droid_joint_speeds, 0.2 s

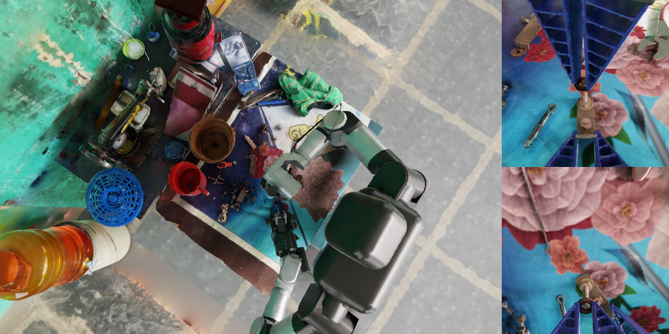R joints -59 -34 61 -108 -58 92 69, 283 -39 42, 0 0 -100, -98 -19 0, 12. L joints -19 48 -80 -111 -67 31 -7, 256 -9 11, 61 -70 -38, -76 -65 0, 15. Camera 328 72 1501, 6 -10 -99, -85 -52 0

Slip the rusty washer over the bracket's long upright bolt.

[-0.08, -0.04, 0.10, 0.01, -0.05, -0.08, 0.04, 1.00, 0.00, 0.00, 0.00, 0.00, 0.00, 0.00, 0.00, 1.00]
